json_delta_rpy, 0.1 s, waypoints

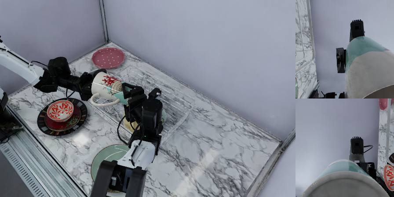R 333 -84 275, 26 97 -1, -3 0 -100, 80. L 304 15 236, 35 -94 1, -3 0 100, 7. Camera -30 -529 865, 50 46 -73, 68 -73 0

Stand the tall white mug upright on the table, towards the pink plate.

{"right": {"position": {"x": 0.0, "y": 0.0, "z": 2.0}, "rotation": {"roll": 0.3, "pitch": -1.1, "yaw": 0.0}, "grip": 1.00}, "left": {"position": {"x": -0.2, "y": 0.3, "z": -0.8}, "rotation": {"roll": -0.3, "pitch": 1.2, "yaw": 0.0}, "grip": 0.00}}
